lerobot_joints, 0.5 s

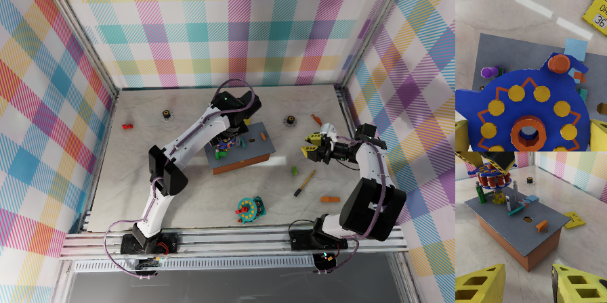R joints -24 79 54 -54 -73 -78, 287 -261 207, 45 84 -29, 88 -47 -1, 35. L joints -47 125 134 -91 -20 -72, 340 23 200, 33 14 -93, 43 -90 2, 83. Camera -162 21 959, 49 -1 -87, -2 -100 -1
{"right_j1.pos": -24.4, "right_j2.pos": 79.4, "right_j3.pos": 54.3, "right_j4.pos": -53.9, "right_j5.pos": -73.4, "right_j6.pos": -77.5, "right_grip.pos": 35, "left_j1.pos": -47.2, "left_j2.pos": 124.9, "left_j3.pos": 134.0, "left_j4.pos": -91.0, "left_j5.pos": -20.1, "left_j6.pos": -71.6, "left_grip.pos": 83}

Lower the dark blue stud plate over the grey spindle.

{"right_j1.pos": -24.4, "right_j2.pos": 79.4, "right_j3.pos": 54.3, "right_j4.pos": -53.9, "right_j5.pos": -73.4, "right_j6.pos": -77.5, "right_grip.pos": 35, "left_j1.pos": -47.1, "left_j2.pos": 125.8, "left_j3.pos": 132.0, "left_j4.pos": -89.8, "left_j5.pos": -19.7, "left_j6.pos": -71.6, "left_grip.pos": 42}
